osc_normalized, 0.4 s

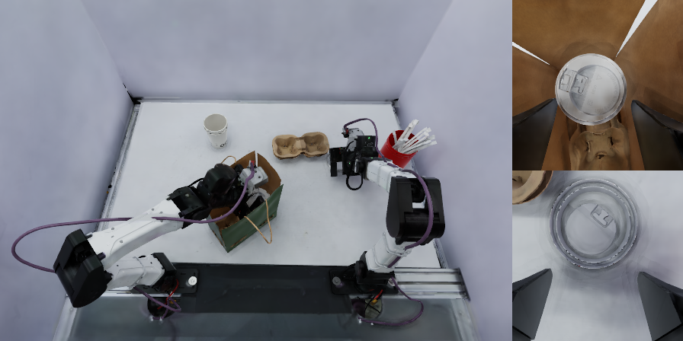R 393 -301 39, 63 7 -78, 12 -99 0, 92. L 210 38 161, 41 -69 -59, -86 -51 -1, 83. Camera -177 19 965, 52 1 -86, 0 -100 -1

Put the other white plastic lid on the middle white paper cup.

[0.000, 0.000, 0.000, 0.000, 0.000, 0.000, -1.00, -0.002, 0.001, -0.002, 0.000, 0.000, 0.000, -0.79]
